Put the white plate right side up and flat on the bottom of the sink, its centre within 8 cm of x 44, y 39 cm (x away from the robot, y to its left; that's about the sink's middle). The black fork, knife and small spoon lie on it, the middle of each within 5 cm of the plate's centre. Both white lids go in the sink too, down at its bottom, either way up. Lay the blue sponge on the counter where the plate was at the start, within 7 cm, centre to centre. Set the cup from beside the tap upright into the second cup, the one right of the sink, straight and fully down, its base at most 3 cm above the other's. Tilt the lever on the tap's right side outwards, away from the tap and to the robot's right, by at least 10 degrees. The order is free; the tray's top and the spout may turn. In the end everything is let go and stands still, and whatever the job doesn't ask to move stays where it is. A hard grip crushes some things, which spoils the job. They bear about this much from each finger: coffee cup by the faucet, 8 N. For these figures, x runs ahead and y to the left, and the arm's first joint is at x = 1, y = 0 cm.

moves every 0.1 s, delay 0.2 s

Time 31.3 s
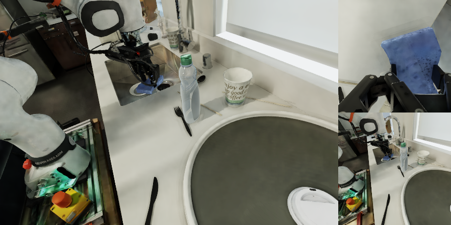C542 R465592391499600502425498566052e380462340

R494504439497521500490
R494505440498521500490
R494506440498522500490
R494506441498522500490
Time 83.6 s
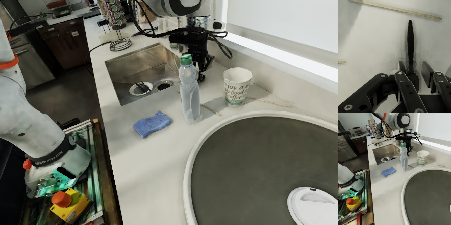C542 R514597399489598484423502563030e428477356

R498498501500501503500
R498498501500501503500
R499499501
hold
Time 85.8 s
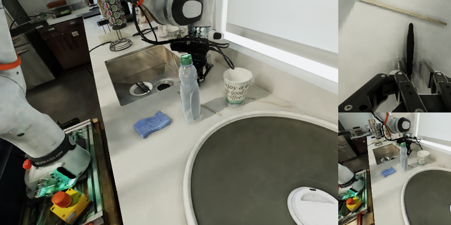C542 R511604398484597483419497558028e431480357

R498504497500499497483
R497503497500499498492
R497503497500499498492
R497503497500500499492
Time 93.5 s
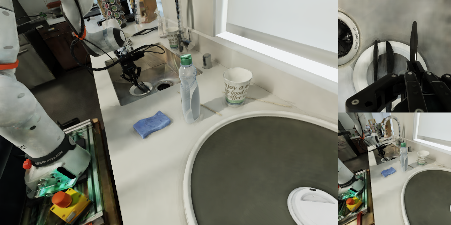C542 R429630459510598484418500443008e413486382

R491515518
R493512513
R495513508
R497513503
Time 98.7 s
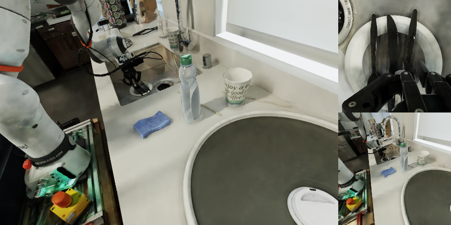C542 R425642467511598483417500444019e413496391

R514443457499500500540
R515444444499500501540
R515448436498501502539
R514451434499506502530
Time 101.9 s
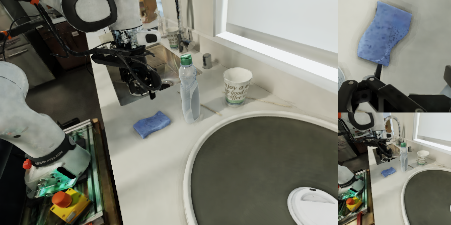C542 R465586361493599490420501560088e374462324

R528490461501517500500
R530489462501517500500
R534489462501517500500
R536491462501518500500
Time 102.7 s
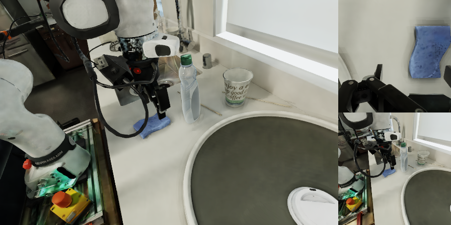C542 R476583338493600495444500583088e376462324

R545497462500517500500
R545498462500518500500
R546498463501518500500
R548499464501518500500
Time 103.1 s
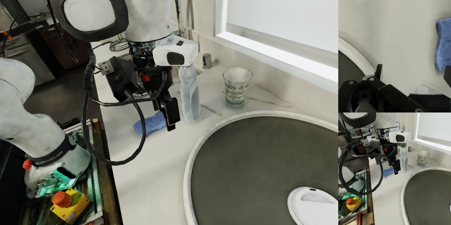C542 R484582327493600496459501591088e382462325

R549500464501518500500
R550501466501518499500
R551502466502518499500
R552502466502518499500
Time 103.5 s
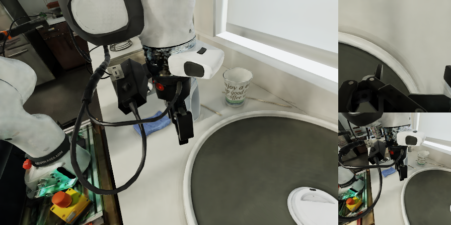C542 R493581315493600497476501597088e391462325

R552503465501518499500
R554504465501518499500
R554505466501519499500
R554505467501518499500
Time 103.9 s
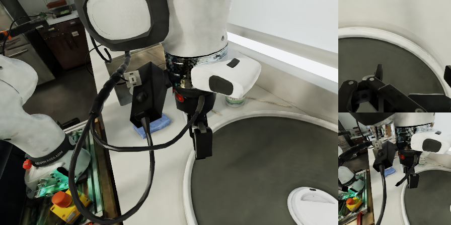C542 R503581306494600499494501600088e401463326

R555506467501518499500
R555507467501518500500
R554507467501518500500
R554508468500518500500
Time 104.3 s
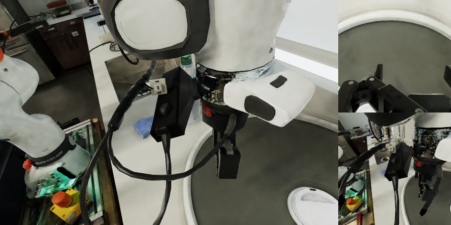C542 R514582296496600500513500599088e412466325

R555509469500518500500
R554509471501517501500
R555510471501517501500
R556511471501517500500
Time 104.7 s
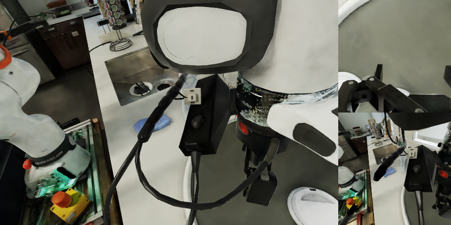C542 R527584286498600500533501594088e425472324

R556512472501517500500
R556514473500517500500
R556515474500517500500
R555514477500516500500
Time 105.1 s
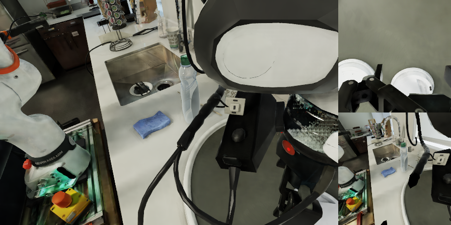C542 R537586278499600500548500588088e435478323

R545512484501511501500
R541511487501509501500
R538510490501508500500
R536508492501507500500
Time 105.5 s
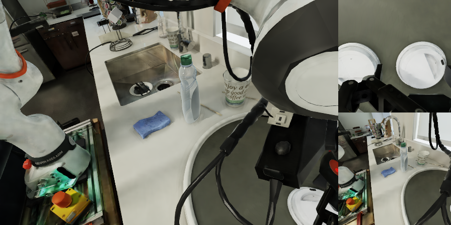C542 R548590271499600500562501578088e445488320

R533508494501506500500
R529507496501505500500
R526507497501504500500
R524506499501503500500
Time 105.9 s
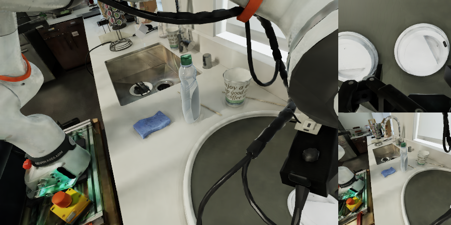C542 R554592268499600499568501574088e449493318

R523506500501502500500
R523505500502502500500
R522505501502502500500
R519505502
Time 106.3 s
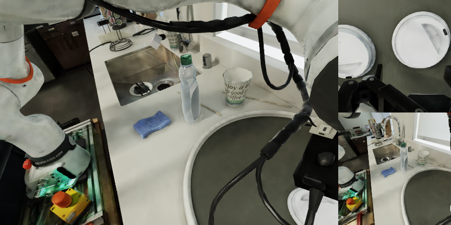C542 R557593265499600499571502570088e452497317

R517504504
R515504506
R514503507
R513502508
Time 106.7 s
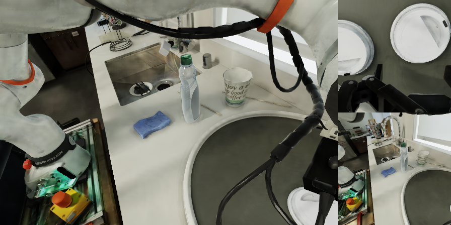C542 R559593264499600499573502569088e454500316

R512502508
R512501505
R511498502
R509496500
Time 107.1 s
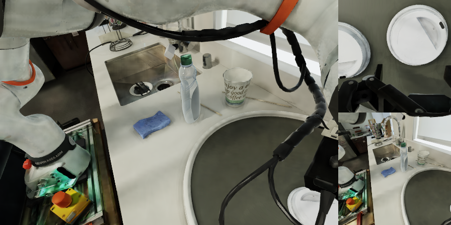C542 R560595266498600501573501568088e455501316

R506494499
R502495499
R500497499
hold
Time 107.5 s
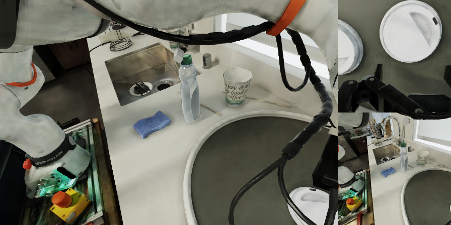C542 R562594266499600500572500569088e456503316

R498500501
R498501501
R498501501
R498501501
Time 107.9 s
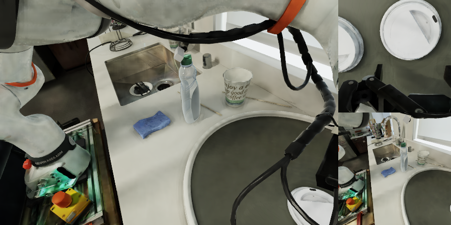C542 R562594266499600500572500569088e456503316

R498501501
R498501501
R498501501
R498501501
R498500501
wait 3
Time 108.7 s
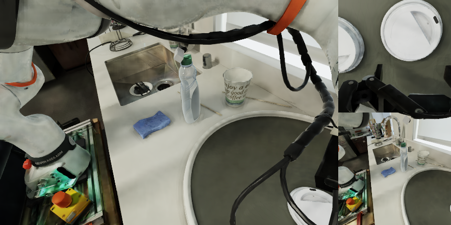C542 R562594266499600500572501570088e456503316

R500498501
R499506501
R499513501
R499519500
R500523499
R502520499
R503517499
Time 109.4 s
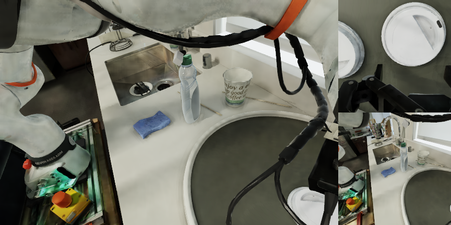C542 R560598266498600501572501569088e456504316

R504513500
R505511500
R505510500
R506510500
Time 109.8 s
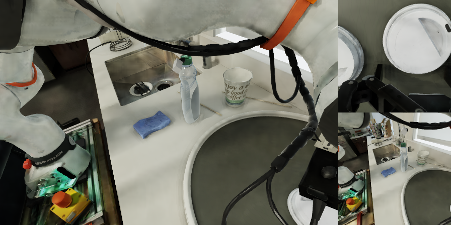C542 R560601266498600501572501569088e456504316

R503509503
R500507506
R497506509
R493505511
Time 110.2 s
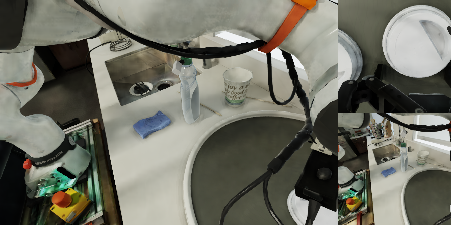C542 R559603267498600501572501569088e456504316

R493505510
R491505510
R490505509
R490505508
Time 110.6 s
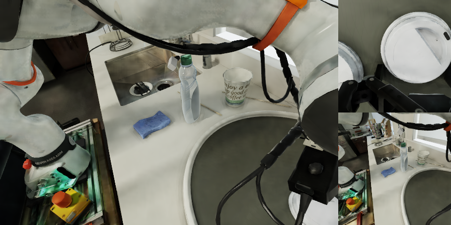C542 R559603269499600501572500570088e455501318

R490505509
R490505509
R490505509
R492505507
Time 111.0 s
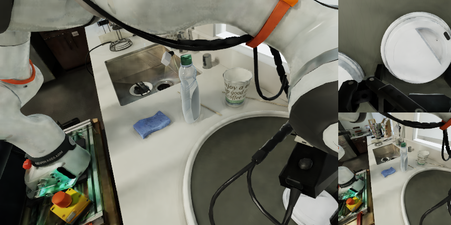C542 R557603271499600501572500570088e454499319

R493505504
R495505502
R497505501
R498505501
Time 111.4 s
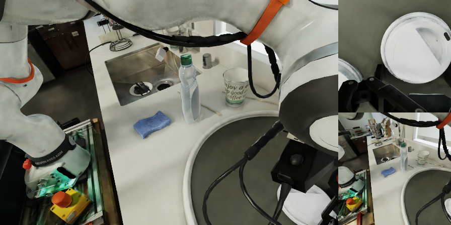C542 R555603273499600502572500570088e453497320

R499505501
R499505501
R499505501
R499505501
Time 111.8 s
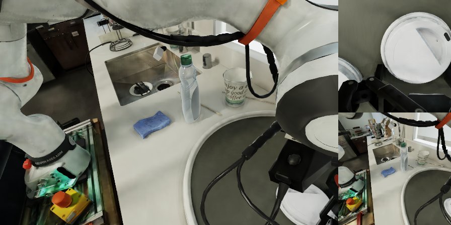C542 R555603273500600501572499570088e453497320

R499505501
R499505501
R499505501499500500472
R499505501499500500472
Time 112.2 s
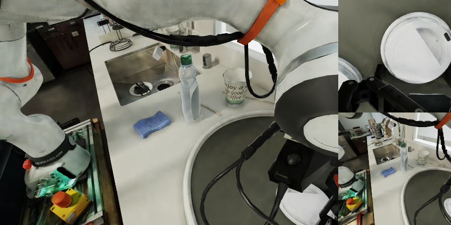C542 R555603273500600501572499570088e453497320

R499505501499501500473
R499505501499500500474
R499505501499500500474
R499505501
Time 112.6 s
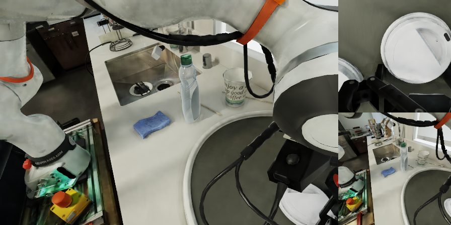C542 R555603273500600501572499570086e452496320

R499505501
R499505501
R499505501
R499505501
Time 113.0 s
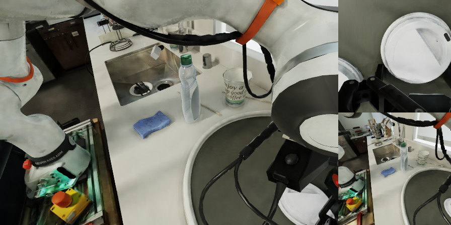C542 R555603273501600501572499570086e452496320

R499505501
R500493501
R500480501
R500468500
R499457499
R498463498
R498473497
R499485497499502502490
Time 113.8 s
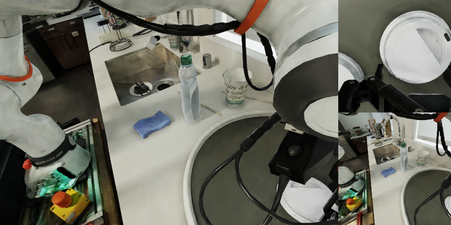C542 R555597273502600501571498571086e451494321

R499493497499502503490
R499495496499502503490
R501495496
R503495496
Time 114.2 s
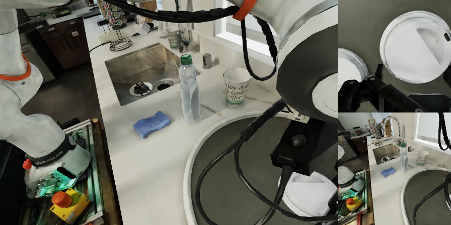C542 R554593274501600501571499570086e449492321

R504497497
R504499498
R503501498
R502503498
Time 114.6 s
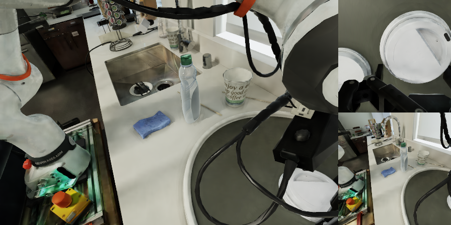C542 R554591273500600500572500569086e449492321

R501503498
R501502499
hold
hold
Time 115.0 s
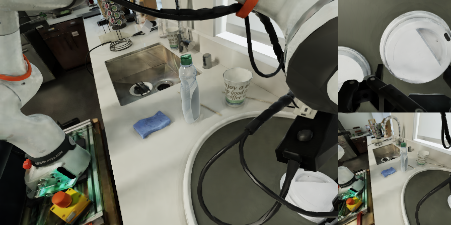C542 R555591273499600500572501569086e450493321

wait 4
R498494515
R496488528
R494482540
R491478549
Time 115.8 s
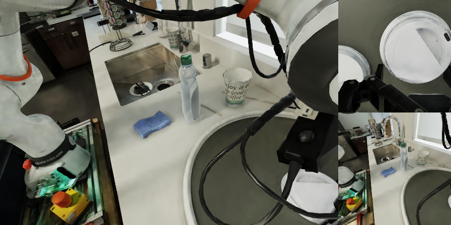C542 R556591274500600500572500569086e449492321

R487476553
R483477552
R481479551
R479480550
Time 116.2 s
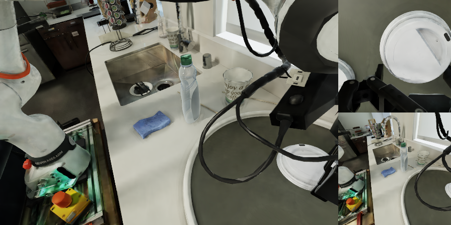C542 R557585287500600500572500570086e447488325

R479481549
R479482550500499500490
R479483550500498500490
R479484550501497500490
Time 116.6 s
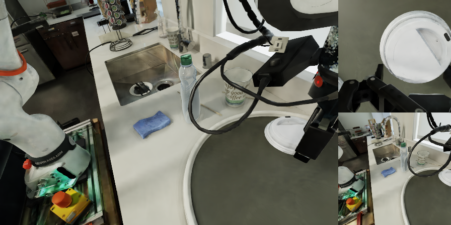C542 R555580299500600499572500570086e442484329

R479485550501495500490
R479485549501494501490
R479486548500493501490
R479487549500492501490
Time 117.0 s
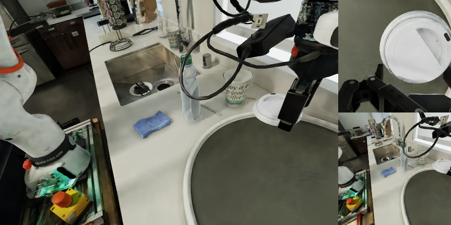C542 R553575313500600500569500572086e438480333

R479488550500491500490
R479490549500491500490
R478491549500491500490
R477492549500491500490
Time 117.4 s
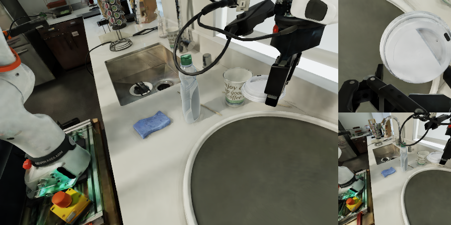C542 R551570328500600499563500578086e434477336

R477493548501491501490
R476495548501491501490
R476497547500491501490
R476498546500491500490
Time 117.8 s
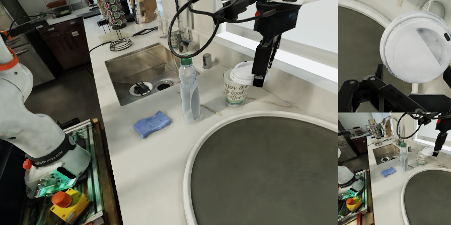C542 R548567344500600500554500584086e430475339

R474500547500491500490
R473501547500491500490
R473502546500491500490
R472504545500491500490
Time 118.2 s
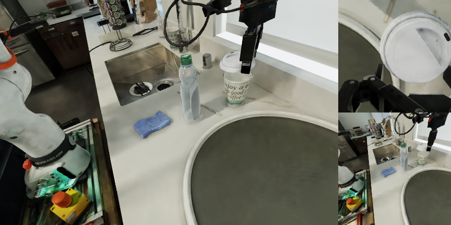C542 R544566357500600500547500588086e428474341

R472505545500491499490
R472506544500491499490
R472507543500491499490
R472507543500490498490
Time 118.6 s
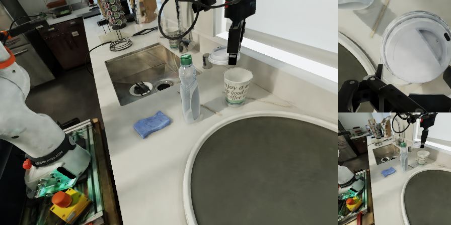C542 R539567371499600500539501592086e426473343

R473508542500491498490
R472510542500491498490
R471511542500491498490
R471512541501491497490
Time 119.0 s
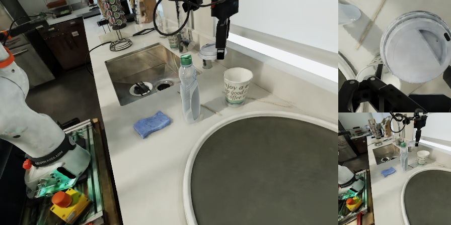C542 R532568386498600499529501596086e424472346

R470514540501490497490
R470515539501490498490
R469516538500491498490
R469519537500491498490
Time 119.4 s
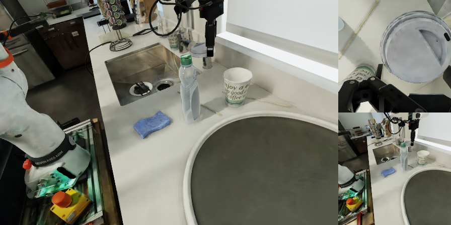C542 R526571397498600500521501598086e423472348

R470522536500491497490
R470524535501490498490
R471528533501490498490
R472531532501490498490
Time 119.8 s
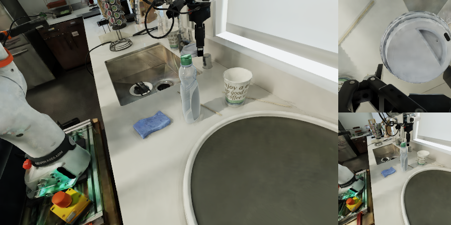C542 R518575409498600499512501599086e421472351

R473533531500490498490
R473537529500490498490
R473539528500490498490
R473540526501490498490
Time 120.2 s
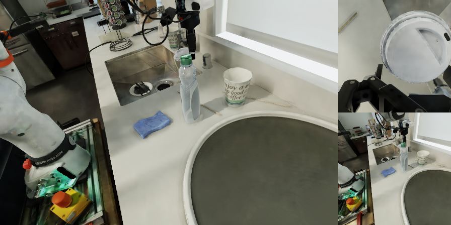C542 R511582419498600499503501600086e421473354

R473542523501490498490
R474543520501489498490
R475544518501489498490
R475545516501489498490
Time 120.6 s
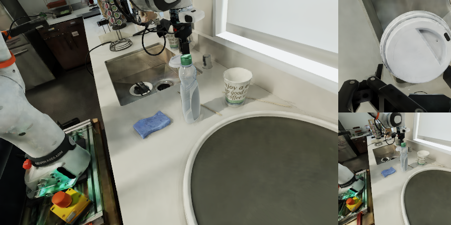C542 R504593427498600499494501600086e423475358

R476547515501488499490
R476547513501488499490
R477548511501487499490
R478549509501487498490
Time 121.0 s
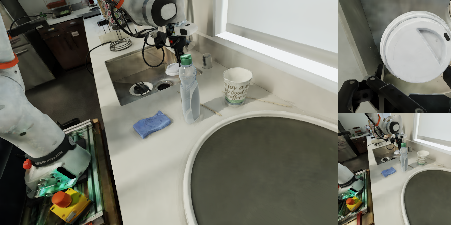C542 R498605432498600499486501599086e425479362

R478549508501487498490
R479550506501487498490
R479550505501487499490
R480549504501487499490
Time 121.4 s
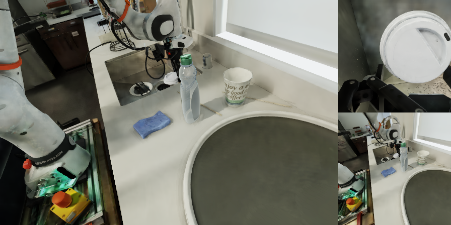C542 R493618436499600499477501597086e429483366

R481550502501487499490
R481550501502488499490
R482547501502488499490
R486542500501491499490
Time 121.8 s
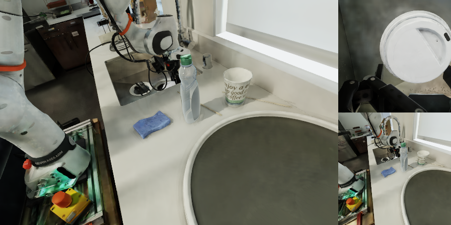C542 R488632437499600499468501595086e432489371

R490537500501493498490
R494526500501495498490
R498518501501496498490
R500513501501496498490
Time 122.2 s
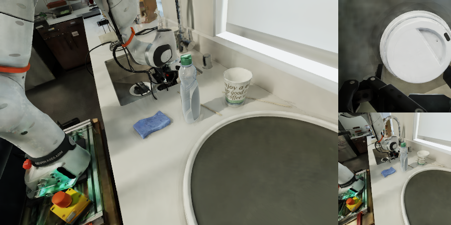C542 R484645437498600499462500593086e436495374

R501510501501497498490
R500508500501496498490
R500506500501496498490
R500505500501496498514e494501508
